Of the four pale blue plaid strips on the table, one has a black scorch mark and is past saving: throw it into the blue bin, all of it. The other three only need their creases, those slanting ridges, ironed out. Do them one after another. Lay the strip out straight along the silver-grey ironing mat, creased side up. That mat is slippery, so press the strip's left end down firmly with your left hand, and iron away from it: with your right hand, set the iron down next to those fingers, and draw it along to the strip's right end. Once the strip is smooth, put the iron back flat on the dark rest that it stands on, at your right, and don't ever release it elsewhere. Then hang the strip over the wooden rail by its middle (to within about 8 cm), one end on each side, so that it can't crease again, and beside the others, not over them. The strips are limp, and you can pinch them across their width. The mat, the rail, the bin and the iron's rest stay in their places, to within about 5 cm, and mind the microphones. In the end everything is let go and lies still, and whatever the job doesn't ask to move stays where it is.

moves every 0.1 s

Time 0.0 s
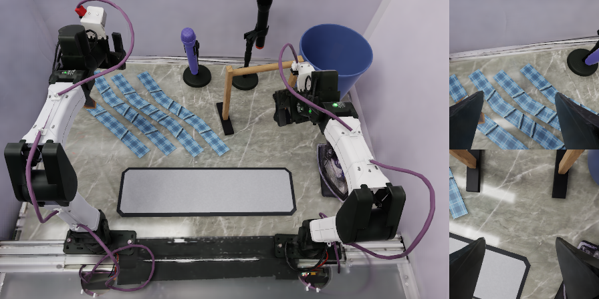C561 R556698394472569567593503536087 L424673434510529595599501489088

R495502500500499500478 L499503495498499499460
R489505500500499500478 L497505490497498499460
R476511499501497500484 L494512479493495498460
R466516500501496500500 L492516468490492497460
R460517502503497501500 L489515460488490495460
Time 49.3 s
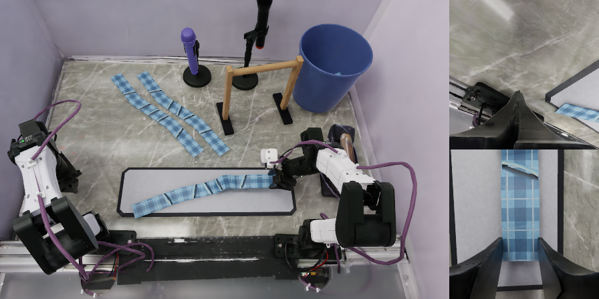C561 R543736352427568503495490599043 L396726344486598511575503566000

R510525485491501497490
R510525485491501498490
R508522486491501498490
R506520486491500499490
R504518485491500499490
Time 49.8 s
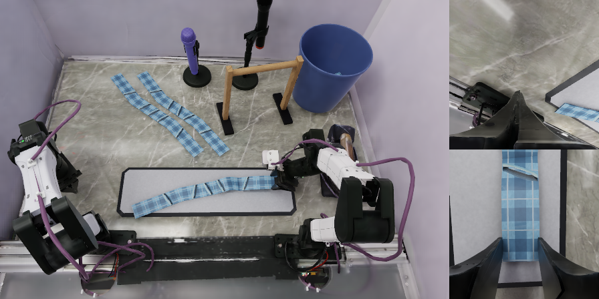C561 R545738352428569503495491599043 L396726344486598511575503566000

R503517485491501499490
R503516485491501499490
R503516485491501500490
R502514486492501500490
R502510490494501500490
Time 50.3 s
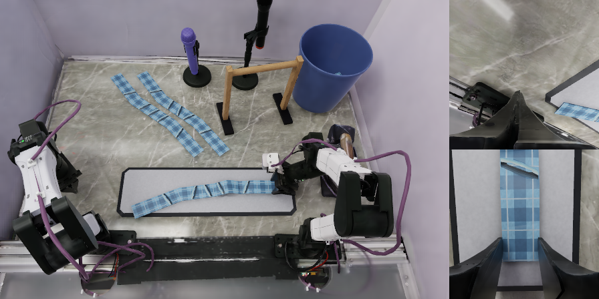C561 R546741349428570499495497600043 L396726344486598511575503566000

R500504495
hold
hold
hold
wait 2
R499490500500500501490
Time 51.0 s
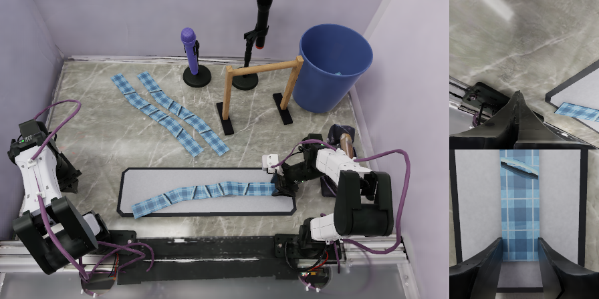C561 R546742348428570498495498600043 L396726344486598511575503566000

R498481500500500503490
R489459501500500506490
R481439505502500509490
R464427508504500513490
R449426503502501515490
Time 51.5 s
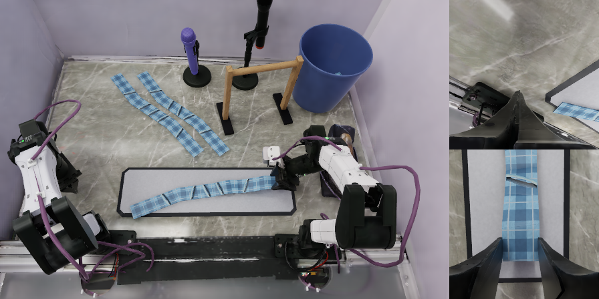C561 R542729349426567499494496600043 L396726344486598511575503566000

R439432497498501517490
R436435498496502517490
R435434505497504517490
R452447510499505514490
R451444511501505515490
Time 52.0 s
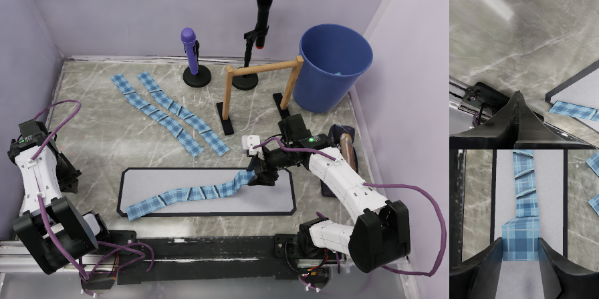C561 R522713346419558494493501600043 L396726344486598511575503566000

R448440512502504516490
R438431512504503518490
R450440511505502516490
R450441514505504515490
R449441515504505514490
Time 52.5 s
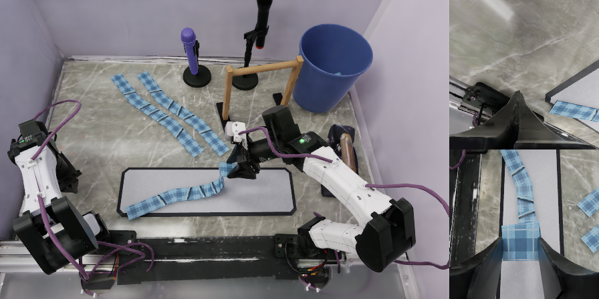C561 R506699346412548493494503600043 L396726344486598511575503566000

R439433515505504516490
R450441513506503514490
R451440514506505515490
R449437513505505516490
R457444512506504514490
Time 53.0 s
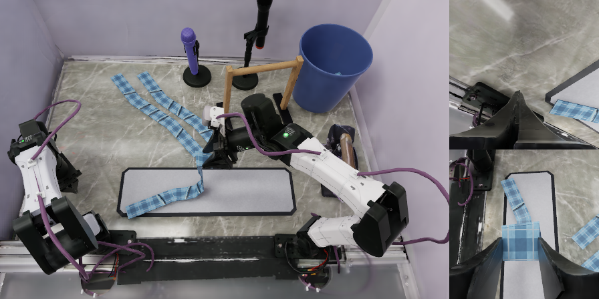C561 R488686347408539493494503600043 L396726344486598511575503566000

R450438510507503516490
R449434510506504517490
R457441510506504515490
R451436508506503517490
R451433508506504517490
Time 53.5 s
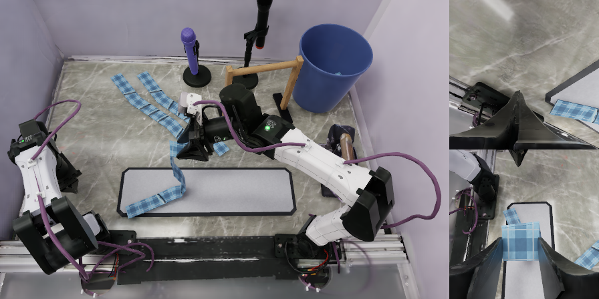C561 R473675348405532494495503600043 L396726344486598511575503566000

R458439508506504516490
R454434505506503518490
R456435505505504518490
R449427506505503520490
R460437504506503518490
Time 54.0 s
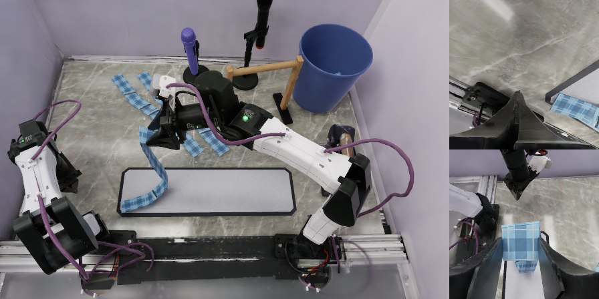C561 R456661349403522495495501600043 L396726344486598511575503566000

R465440503505503519490
R467440503504504519490
R461433503505503521490
R458430502505503523490
R461432502505503523490
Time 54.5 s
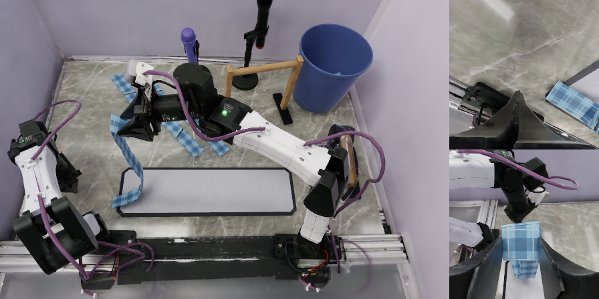C561 R443652350401512496496501600043 L396726344486598511575503566000

R463432502504503523490
R478444501504503520490
R492456500504503516490
R513475499504503510490
R525487499504502507490
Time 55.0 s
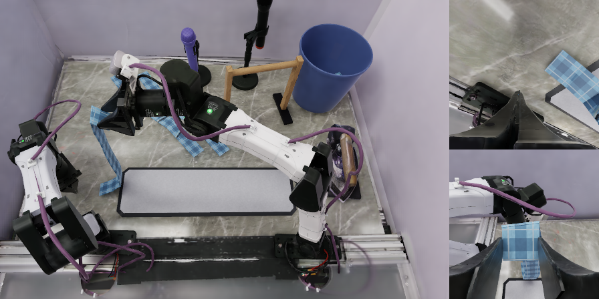C561 R436649351400505496496501600043 L396726344486598511575503566000

R535495498504502504490
R541487497506501506490
R542479498508501507490
R541480496510500507490
R538485496510499506490
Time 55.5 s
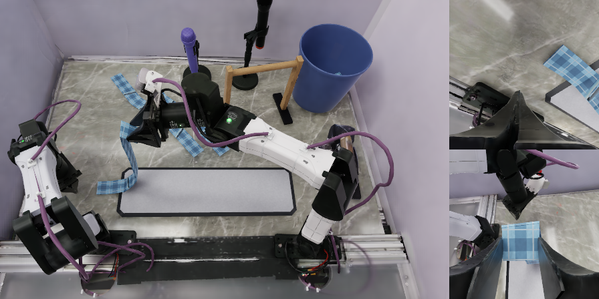C561 R450661351401515499499505600043 L396726344486598511575503566000

R537493496509499505490
R536497498509498504490
R535499498509498503490
R534497497509498503490
R534499496509498502490
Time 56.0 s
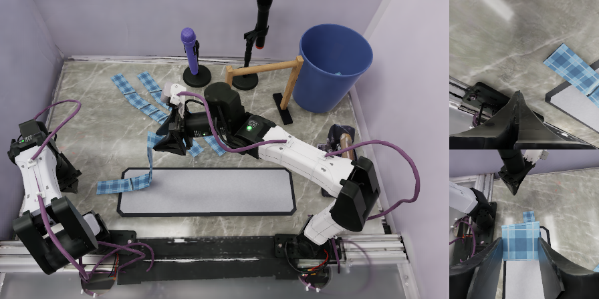C561 R463671351402522499500504600043 L396726344486598511575503566000

R535502496509498501490
R535505497508498500490
R535508497508497500490
R534510497507497499490
R533511497507497499490
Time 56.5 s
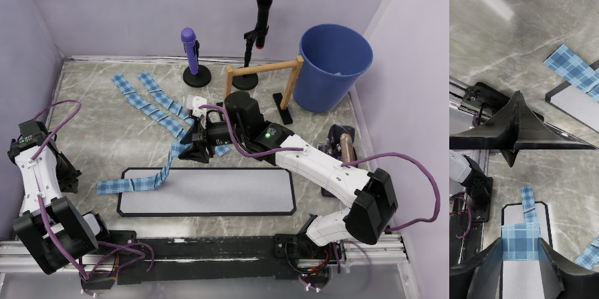C561 R477682350405530499500504600043 L396726344486598511575503566000

R532511497507497499490
R533512497507497499490
R533513497507496498490
R532514497507496498490
R531515497507496498490
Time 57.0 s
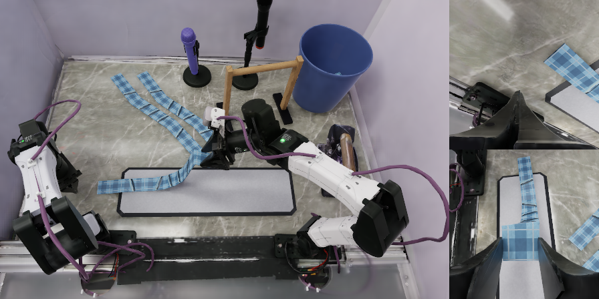C561 R491693350408538499501504600044 L396726344486598511575503566000

R531517496507496497490
R531517496507495497490
R531517497507495497490
R531518497507495497490
R531520497506495497490
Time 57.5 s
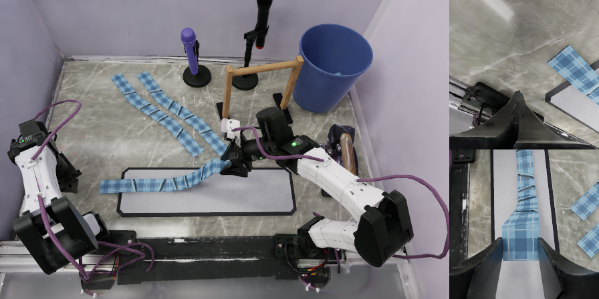C561 R504705350412547499501503600044 L396726344486598511575503566000

R531520496506495497490
R531520496506495497490
R530521496506494496490
R530521496506494496490
R529522497506494496490
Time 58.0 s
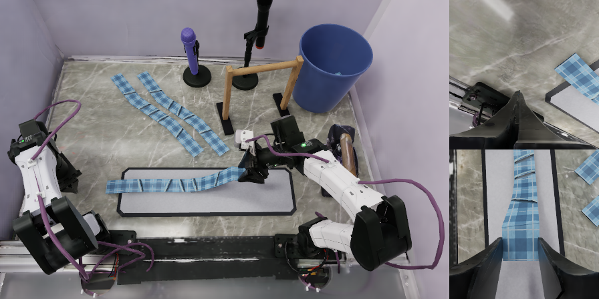C561 R518716349417555500501502600044 L396726344486598511575503566000

R530524497505494496490
R530526497505494496490
R529527497504494496490
R529528497504494496490
R529527498504494496490
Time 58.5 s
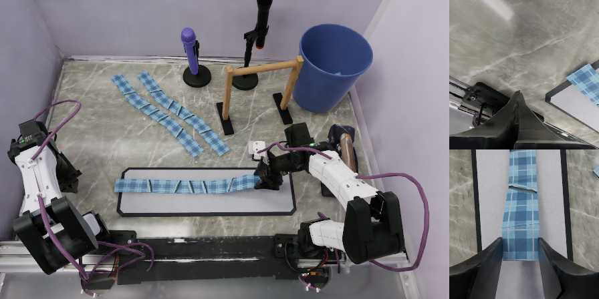C561 R531728348422562499500502600044 L396726344486598511575503566000

R528526499504495496490
R520518500505495497490
R518516500505495496490
R516514501505496496490
R517515501504497496490
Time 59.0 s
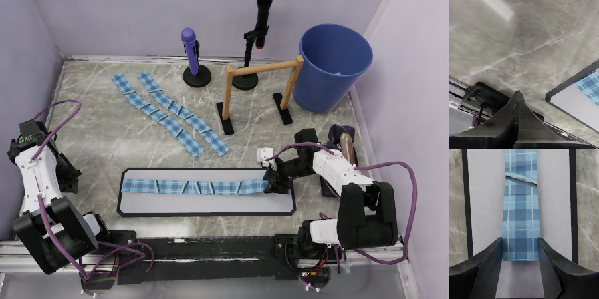C561 R539736348425566498498500600044 L396726344486598511575503566000

R515515500503497496490
R510510501503497497490
R508508501503497497490
R508506501502498498490
R509507501502499498490
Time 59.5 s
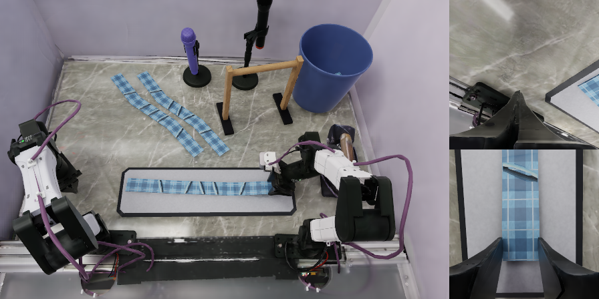C561 R543739348427568498497499600044 L396726344486598511575503566000

R509507501
R508507500501498498490
R507506501501498498490
R505504501
R503502501
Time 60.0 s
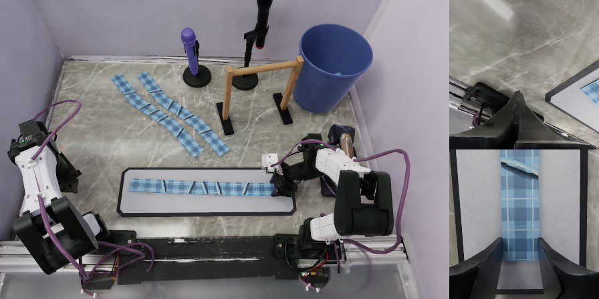C561 R545742348428569497496500600044 L396726344486598511575503566000

R502500501
hold
hold
R501500501501499499533
R501499501501500499533
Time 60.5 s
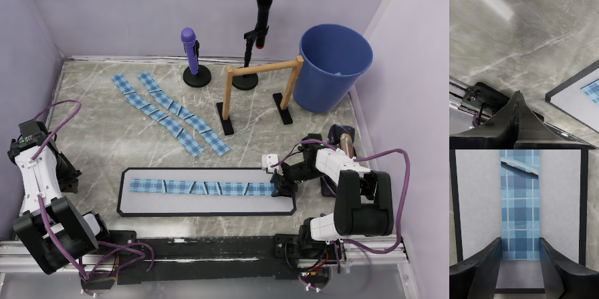C561 R545742348428570497496499600060 L396726344486598511575503566000

R501499500501500500529
hold
hold
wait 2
R501491502500503500500 L506501502
R503484503499506499500 L511503503
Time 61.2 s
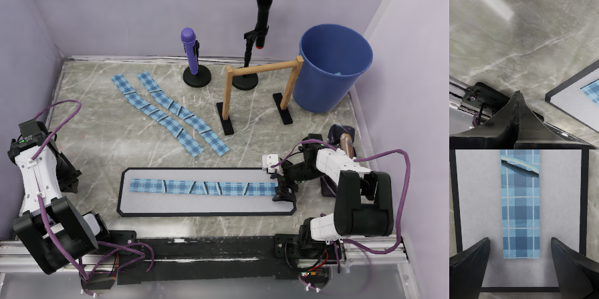C561 R546742348428570498496499600076 L397726344486598512575503566000

R506470505498512498500 L520505506
R509459508497517497500 L526508507
R510456510497518497500 L525509506
R512454510495520497500 L525509507500496501500
R513455507493522497500 L524509509501494502500
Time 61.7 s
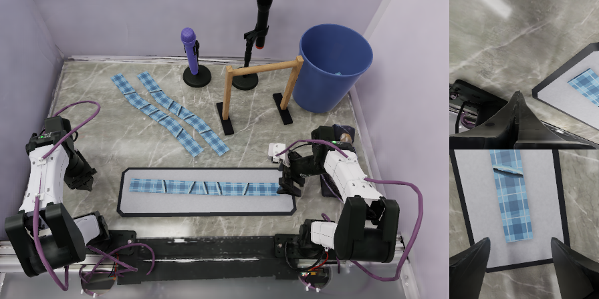C561 R549728350431572510512498599076 L407728347488599511578502563000

R513458506492521497500 L523509509501495502500
R516457508493522497500 L525511509501494502500
R520458510493523497500 L525512510500494502500
R521464510493521497500 L523511509500494502500
R525467513494523496500 L526512511501494502500
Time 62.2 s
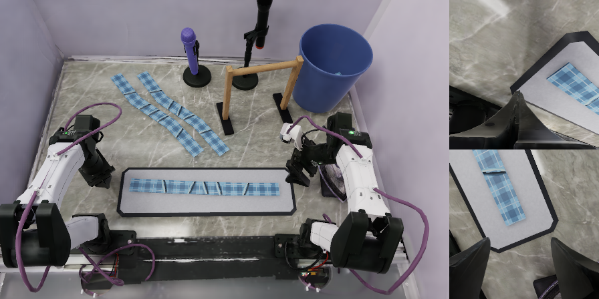C561 R556714354437575522536503593076 L418731350489599511579502562000

R529470513493525496500 L529512513501493503500
R533475516493528495500 L535514514501494503500
R536479519493529495500 L537515515501493502500
R537486520493529495500 L532511517503492502500
R538489521494530495500 L527507518504492502500
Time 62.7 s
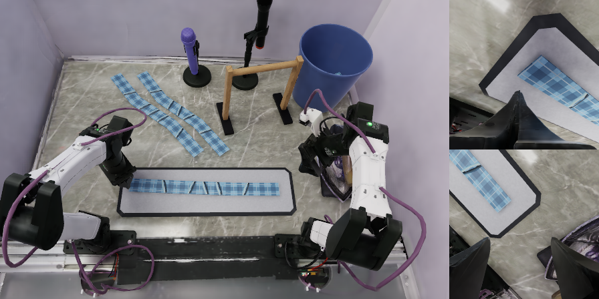C561 R567707358450580532563508577076 L432737352487599508578505562000

R540491523495530495500 L516502517505493502500
R540492525496530494500 L508498515505494502500
R542492528497530494500 L501497512505495502500
R544492531498531493500 L499497509504497502500
R545491532499531492500 L499497508504498502500
